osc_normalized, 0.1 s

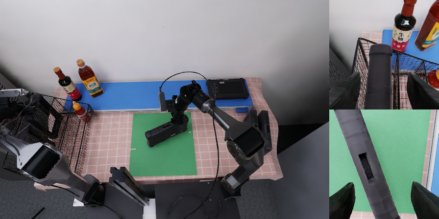R 285 -56 183, 6 29 -95, 99 8 9, 61. L 322 543 296, 76 1 -65, 0 -100 -1, 52. Camera -140 -20 965, 51 -1 -86, -5 -100 -2

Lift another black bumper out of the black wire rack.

[-0.009, 0.011, -0.005, -0.013, -0.020, 0.054, -0.25, 0.000, 0.000, 0.000, 0.000, 0.000, 0.000, -0.04]
